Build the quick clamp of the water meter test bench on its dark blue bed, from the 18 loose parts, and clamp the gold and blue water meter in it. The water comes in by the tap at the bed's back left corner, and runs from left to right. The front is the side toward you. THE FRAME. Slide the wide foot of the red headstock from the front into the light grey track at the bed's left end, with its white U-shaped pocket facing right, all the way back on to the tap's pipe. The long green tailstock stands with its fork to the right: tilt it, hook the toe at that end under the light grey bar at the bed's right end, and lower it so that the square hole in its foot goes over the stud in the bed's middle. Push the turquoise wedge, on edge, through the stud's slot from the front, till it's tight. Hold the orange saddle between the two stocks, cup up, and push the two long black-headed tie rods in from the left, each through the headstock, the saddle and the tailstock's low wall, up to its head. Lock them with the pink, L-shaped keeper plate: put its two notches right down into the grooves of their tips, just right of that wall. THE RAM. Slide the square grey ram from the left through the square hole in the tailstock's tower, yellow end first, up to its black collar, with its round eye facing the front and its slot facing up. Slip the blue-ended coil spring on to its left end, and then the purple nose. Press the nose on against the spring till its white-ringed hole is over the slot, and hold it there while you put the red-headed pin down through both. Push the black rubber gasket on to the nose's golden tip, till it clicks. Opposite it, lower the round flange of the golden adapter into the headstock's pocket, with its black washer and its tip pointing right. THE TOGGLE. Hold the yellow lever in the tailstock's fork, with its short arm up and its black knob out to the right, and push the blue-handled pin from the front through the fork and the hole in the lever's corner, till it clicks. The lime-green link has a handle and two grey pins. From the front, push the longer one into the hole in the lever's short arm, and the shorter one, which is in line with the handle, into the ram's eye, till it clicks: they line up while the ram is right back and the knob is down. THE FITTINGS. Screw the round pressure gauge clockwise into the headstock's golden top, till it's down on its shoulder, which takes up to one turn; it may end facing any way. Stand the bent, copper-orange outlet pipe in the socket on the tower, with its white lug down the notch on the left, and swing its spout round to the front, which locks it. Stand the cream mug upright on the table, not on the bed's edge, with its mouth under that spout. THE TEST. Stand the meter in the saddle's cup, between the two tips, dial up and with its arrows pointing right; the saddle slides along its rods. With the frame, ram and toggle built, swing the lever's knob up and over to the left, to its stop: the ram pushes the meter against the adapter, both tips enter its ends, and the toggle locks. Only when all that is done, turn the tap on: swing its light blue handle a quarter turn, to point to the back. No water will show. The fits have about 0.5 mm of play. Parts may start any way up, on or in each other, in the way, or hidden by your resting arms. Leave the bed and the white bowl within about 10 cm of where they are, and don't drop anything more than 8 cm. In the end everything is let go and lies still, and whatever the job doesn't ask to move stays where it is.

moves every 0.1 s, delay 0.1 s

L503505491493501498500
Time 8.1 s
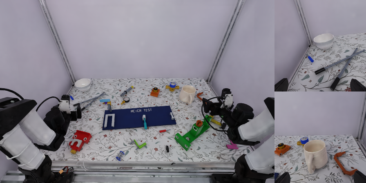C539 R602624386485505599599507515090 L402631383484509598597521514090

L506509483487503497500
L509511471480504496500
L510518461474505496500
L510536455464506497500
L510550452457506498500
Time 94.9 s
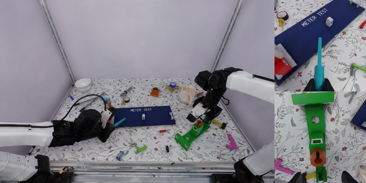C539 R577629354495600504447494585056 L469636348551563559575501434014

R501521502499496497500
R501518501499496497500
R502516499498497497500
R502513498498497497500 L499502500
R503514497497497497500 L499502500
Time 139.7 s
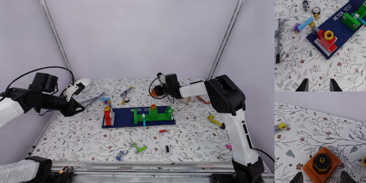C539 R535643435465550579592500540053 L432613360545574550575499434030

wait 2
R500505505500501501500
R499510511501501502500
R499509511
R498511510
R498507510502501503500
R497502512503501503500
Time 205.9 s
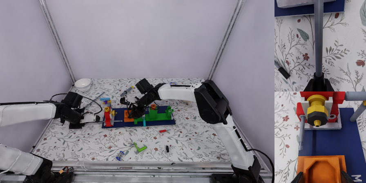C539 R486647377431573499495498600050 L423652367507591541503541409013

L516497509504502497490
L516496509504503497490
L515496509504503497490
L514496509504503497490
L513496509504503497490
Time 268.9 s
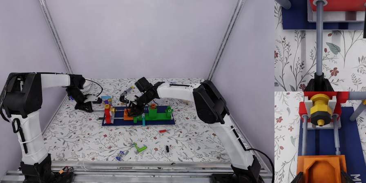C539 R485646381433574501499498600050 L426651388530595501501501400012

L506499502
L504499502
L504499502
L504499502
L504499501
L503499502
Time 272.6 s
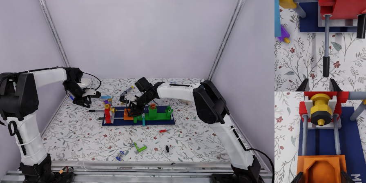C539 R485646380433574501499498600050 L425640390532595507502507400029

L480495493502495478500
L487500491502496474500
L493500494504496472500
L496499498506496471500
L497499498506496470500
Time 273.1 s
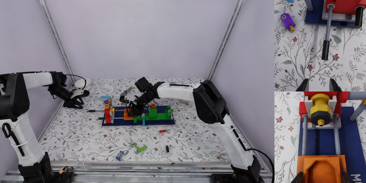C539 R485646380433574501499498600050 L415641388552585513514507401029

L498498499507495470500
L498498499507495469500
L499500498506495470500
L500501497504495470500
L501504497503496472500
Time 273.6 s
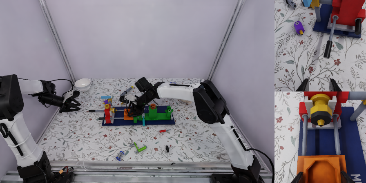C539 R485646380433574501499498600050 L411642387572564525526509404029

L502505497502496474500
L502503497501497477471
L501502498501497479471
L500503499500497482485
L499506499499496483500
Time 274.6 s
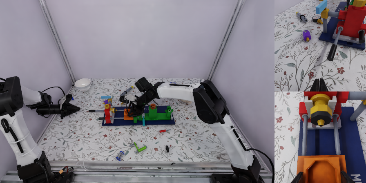C539 R485646380433574501499498600050 L410646388585539536537506407000

L518512504496501492500
L514510502496500493500
L512509500495500493500
L512509497495501493500
L513509497495502493500
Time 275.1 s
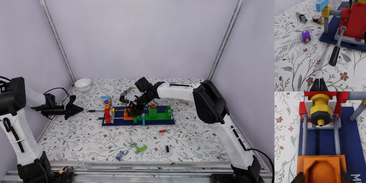C539 R485646380433574501499498600050 L413649390585538537538506408000

L514511496495502493500
L514511495495502493500
L512509494495501493500
L509506495495501493500
L507505496495501493500
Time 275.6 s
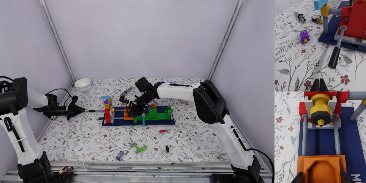C539 R485646380433574501499498600050 L416651390585537537537506407000

L507504496495502494500
L507504495495502494500
L507504496495502495500
L505500498497501496500
L502498500
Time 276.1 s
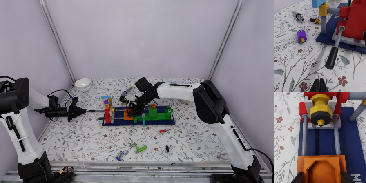C539 R485646380433574501499498600050 L417653389587535535537502407000

L500497501
hold
hold
hold
hold
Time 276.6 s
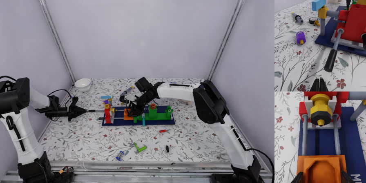C539 R485646380433574501499498600050 L418652389588533534536500407000

L502501501
L504501502
L506502502
L508503501
L511503500
L514503499
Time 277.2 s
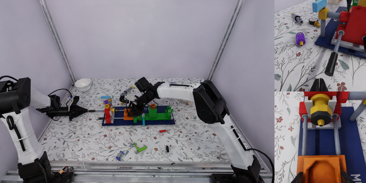C539 R485646380433574501499498600050 L419652390588533534536499407000

L515501499
L515498501502498503500
L514496503503498503500
L513494505505498504500
L512493507506498504500
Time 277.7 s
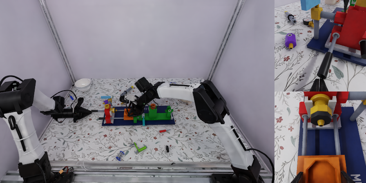C539 R485646381433574501499498600050 L426654388589532531535494407000

L511494507506497505500
L511494507505497505500
L509494507505497505500
L507494508505497505500
L505495506505497505500
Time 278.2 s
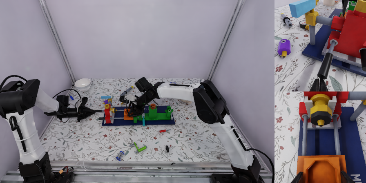C539 R485646381433574501499498600050 L432653388590532531534494406000

L505495504505497504500
L506495503506498504500
L505495502506498504500
L503495503506498504500
L501495504505498504500
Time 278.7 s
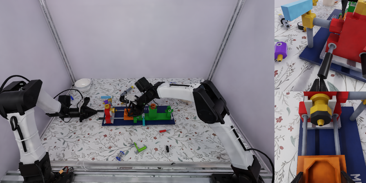C539 R485646381433574501499498600050 L435654388590532530534494406000

L498495505505497505500
L498495505506497505500
L498495505506497505500
L498494505506497504500
L498495504505498504500
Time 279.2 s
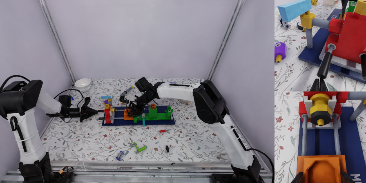C539 R485646381433574501499498600050 L435653388589533531535495406000

L498497504503499503500
L499500502
hold
hold
hold
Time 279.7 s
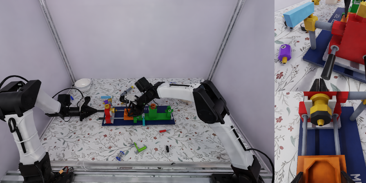C539 R485646381433574501499498600050 L435652389587535534537500407000

L503499501501500500500
L506498503501499500500
L509498503
L510498502
L507499501
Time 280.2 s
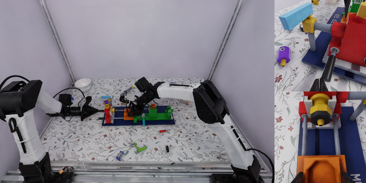C539 R485646381433574501499498600050 L437652389587535534536501407000

L506499500500499498500
L506499499499500498500
L507500497
L508500496499501498500
L507500496499502498500
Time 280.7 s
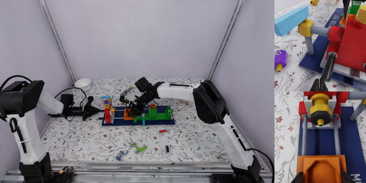C539 R485646381433574501499498600050 L439652389588534534536501407000

L504500497
L502500498
L502500498
L502500498
L502500498
L502500498
L502500498
L502500498
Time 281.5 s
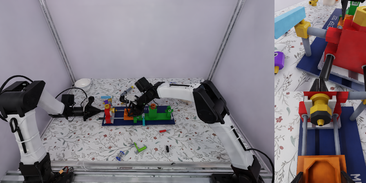C539 R485646381433574501499498600050 L440652389588534533535501406000

L502500498
L502500498
L501500498
L501500498
L501500498
L489501500500500500500
R499500499 L477502501500499500500
R499500499500500500518 L477502501
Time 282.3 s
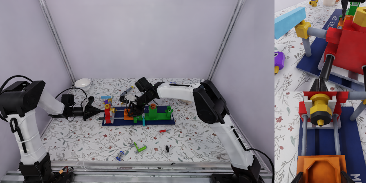C539 R485646381433574501499498600050 L440652388588534533535500406000

R499500499500500500518 L480502502
R500500500500500500517 L487502504
L491502503
L491502505500498502500
L491502506500497503500
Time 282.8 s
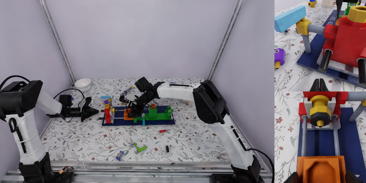C539 R485646381432574501499498600066 L437652387589532532534499406000

L491502506500497502500
R507497499 L486493499495494505500
R514492499499500498500 L482484492491490507500
R518487498 L484471483490487510500
R521480498 L488461478492486512500
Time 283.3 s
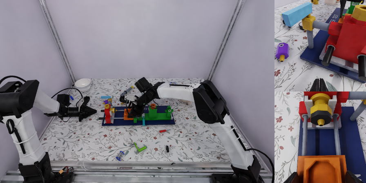C539 R485647380433574500499499600066 L434649387587536534538496408000

R522476499 L492468473490486512500
R522477499 L494476470486484512500
R522481498499500499500 L496481467483483512500
R520488496498501498500 L498487468483484511500
R524481495497504496500 L500482465483483513500
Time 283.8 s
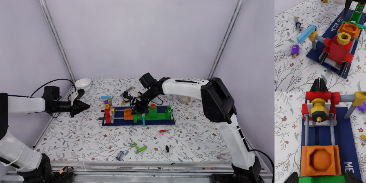C539 R491639381433574501501499600066 L430631379575548546552500414000

R528471495497506496500 L499480462482480514500
R537466493496510495500 L498480464482480514500
R544465492496514495500 L496478470486480513500
R550472490494516493500 L493484476487481512500
R552483489493518492480 L492493479487483511500
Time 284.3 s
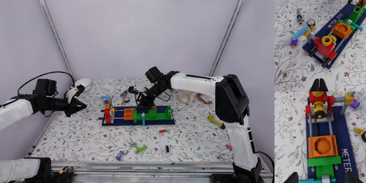C539 R500628379434575504508501600066 L432619367560563549564499423000

R553491489491519491480 L493493482489484510500
R549499489491518491486 L493492487492486508500
R550501489491518490500 L495490491496489506500
R550501488492519491500 L497489495499492505500
R552501487491519490500 L499487497501494504500
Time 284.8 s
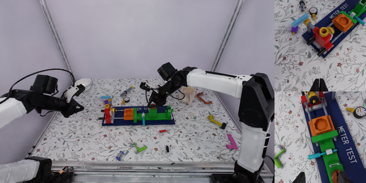C539 R516623374439579510526508596046 L432616360548573548572497431000

R554501486491520491500 L500489500502495503500
R554501487491520491500 L499492501502495502500
R552505486491520491500 L498495503502496501500
R553506486491520490500 L498495503502496501500
R553507485491520490500 L499494504503497501500
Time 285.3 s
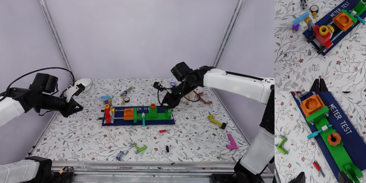C539 R533620370447583515546513588046 L432614359546575548574498432000

R552508485491519490500 L500494504503497501500
R553510484490520490500 L499494504503497501500
R553511483490520490500 L499495504503498500500
R551512483490518490500 L499496504
R553513482490518490500 L500497504
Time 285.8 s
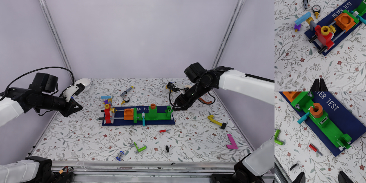C539 R549620365456588519564516575046 L432613359544575549575500434000

R553512482490518490500 L501498503
R551514481489518490500 L501499502
R552514480489518489500
R552515479489518489500
R551516479489517489500
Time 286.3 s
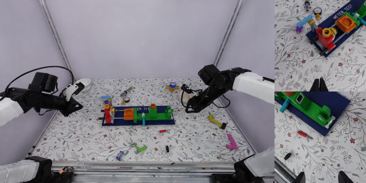C539 R565621361465592520579517559046 L432613360544574551576501435000

R552516479489518490500
R552516479489518490500
R549516479489517490500
R549517478489516490500
R550517478489516490500
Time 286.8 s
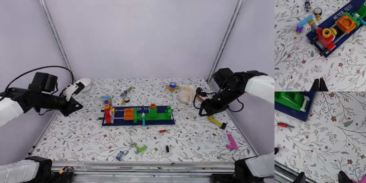C539 R582624357476595520591515539046 L432613360544574551576501435000

R549518478489516490500
R550519479489516490500
R549520479489515490500
R548520479489515491500
R548522478489514491500
